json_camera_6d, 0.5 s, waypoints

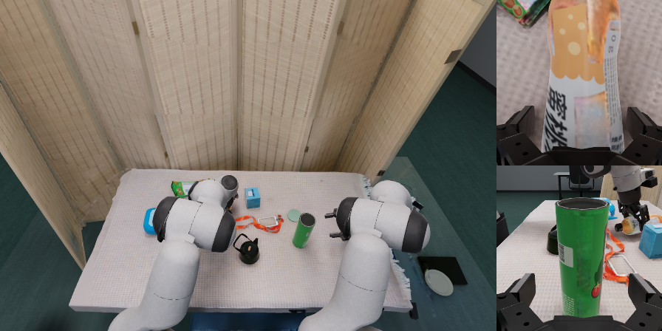R 354 265 1099, -97 18 16, -2 -73 68, 85. L -131 194 1319, -17 38 91, 92 -27 28, 85. Camera 1134, 2 -68 -73
{"right": {"position": [0.354, 0.265, 1.099], "rotation": [-0.243, -0.658, -0.712, -0.019, -0.731, 0.682], "gripper": 0.085}, "left": {"position": [-0.131, 0.194, 1.319], "rotation": [-0.355, -0.883, 0.308, 0.920, -0.271, 0.283], "gripper": 0.085}}

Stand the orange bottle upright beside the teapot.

{"right": {"position": [0.354, 0.265, 1.099], "rotation": [-0.242, -0.658, -0.713, -0.019, -0.731, 0.682], "gripper": 0.085}, "left": {"position": [-0.131, 0.194, 1.321], "rotation": [-0.355, -0.883, 0.307, 0.920, -0.273, 0.280], "gripper": 0.085}}
